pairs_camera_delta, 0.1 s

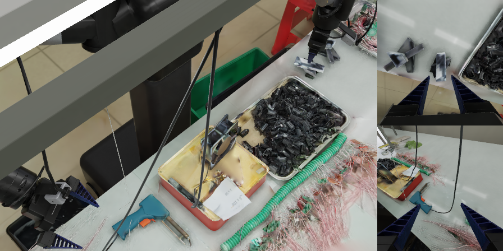R -235 231 1086, 79 50 36, -26 80 -54, 103. L 415 -237 1578, 0 57 82, -38 76 -53, 58. Camera 1227, 0 -58 -82

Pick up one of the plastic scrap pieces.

L: position x=+0 y=+4 z=+3 rotation rx=-0.1 ry=+0.1 rz=+0.1 grip=-15
